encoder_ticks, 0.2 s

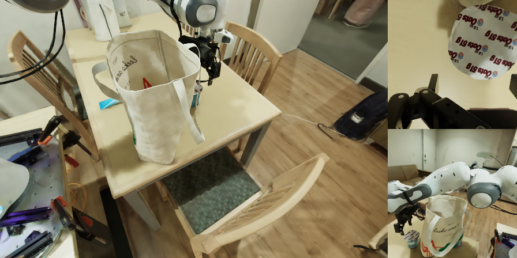R joints 20 64 -14 -58 12 110 -7, 714 145 105, -17 -7 -98, -26 96 -2, 88. Camera 358 -417 605, 31 54 -78, 87 -49 1
2276,2779,1888,1388,2188,3305,1971,88

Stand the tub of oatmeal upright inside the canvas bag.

2263,2812,1897,1437,2197,3299,1973,88
